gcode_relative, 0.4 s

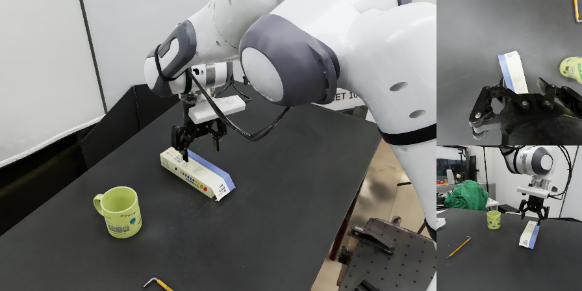R 593 -240 101, -13 13 -98, 43 90 6, 88. Camera 147 381 751, 42 -66 -63, -85 -53 0

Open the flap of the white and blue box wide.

G91 G1 X29.3 Y-7.2 Z-8.5 A-3.4 B-4.3 C7.3 S87.5
